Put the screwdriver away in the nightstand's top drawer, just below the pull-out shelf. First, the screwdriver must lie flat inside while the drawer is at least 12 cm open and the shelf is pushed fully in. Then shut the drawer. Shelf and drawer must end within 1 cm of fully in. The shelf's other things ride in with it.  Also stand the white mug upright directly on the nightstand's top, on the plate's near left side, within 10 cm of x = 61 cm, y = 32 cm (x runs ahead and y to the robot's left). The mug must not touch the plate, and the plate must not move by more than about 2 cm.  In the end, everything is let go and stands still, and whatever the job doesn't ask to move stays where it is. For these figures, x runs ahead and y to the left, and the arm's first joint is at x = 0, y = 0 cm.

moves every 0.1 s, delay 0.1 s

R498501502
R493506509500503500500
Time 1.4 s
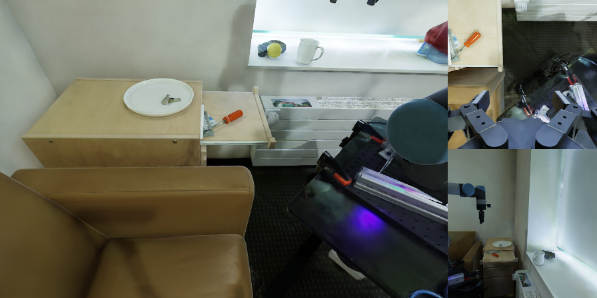C545 R577528395498600501600502506085

R485513518500507500500
R476521527499511500500
R468529533499513500500
R460539537499515500500
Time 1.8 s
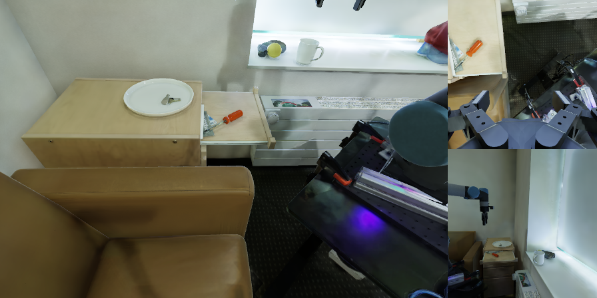C545 R571533402498600501600502496085

R454548537499518500500
R449557535499520499500
R446566531499521499500
R444574525499521499500
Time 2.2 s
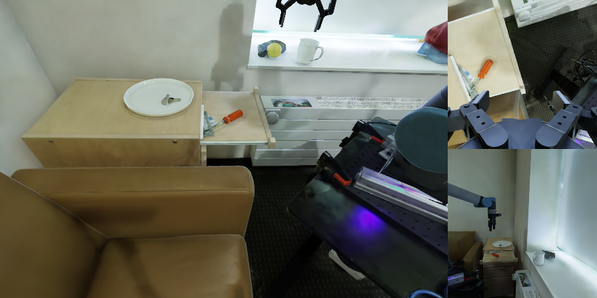C545 R554551416499600500596501474085

R444580518499521500500
R446582510499521500500
R450584503500520499500
R456582496500519499500
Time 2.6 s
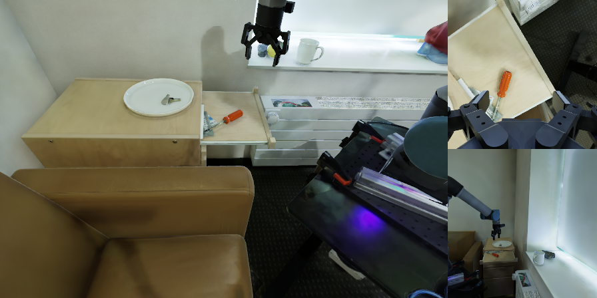C545 R534579423499600500586501449085

R462577491500517499500
R470569487499515500500
R477558487499512500500
R484544488499509500500
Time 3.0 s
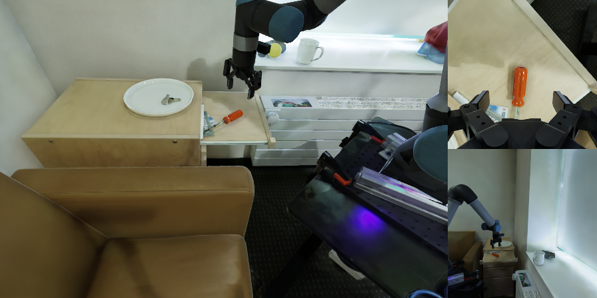C545 R521606420500600500573500432085

R490528491500506499500
R496513495
R499504498
hold
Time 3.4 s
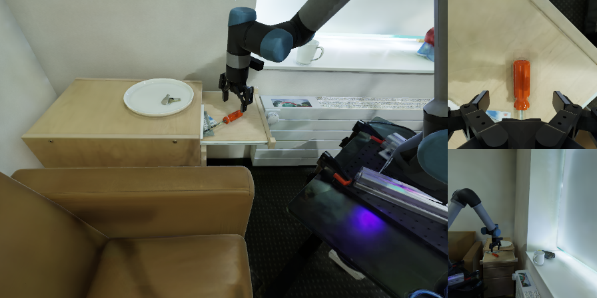C545 R517615418500600500568500427085

hold
R501501498
R501501498
R501501498
R501501499
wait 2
R501507499499500500460
R500513499499500500460
R500517500500499500460
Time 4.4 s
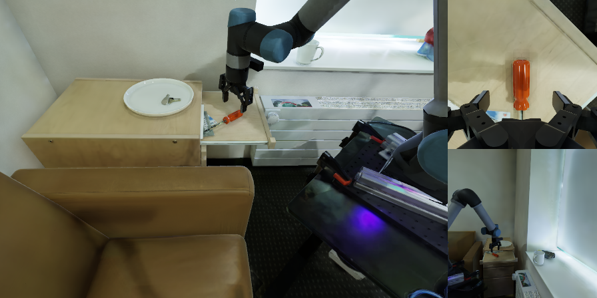C545 R517616417500600500568500427077

R500516500500499500473
R500516500500499500488
R500517500
R500517501
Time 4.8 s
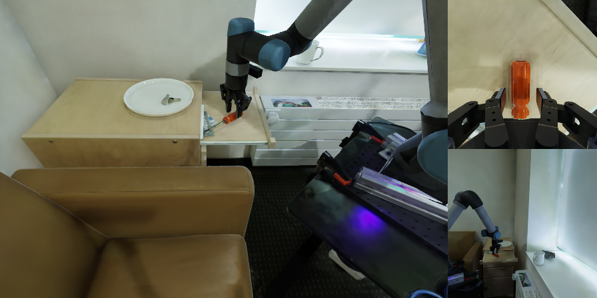C545 R517622417501600499569499428042

R500516501
R500510501
R500504501
R500500501500500501460
